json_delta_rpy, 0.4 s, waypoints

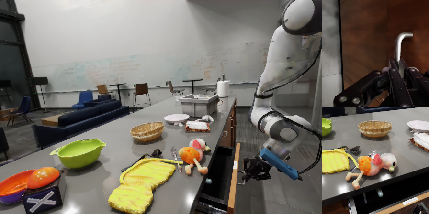R 416 0 -100, 34 49 -80, 63 51 58, 9. Camera -25 573 404, 90 -37 -21, -39 -92 -8

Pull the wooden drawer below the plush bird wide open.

{"arm": {"position": {"x": -71.1, "y": -59.1, "z": 1.1}, "rotation": {"roll": -0.2, "pitch": 0.6, "yaw": -0.4}, "grip": 0.00}}
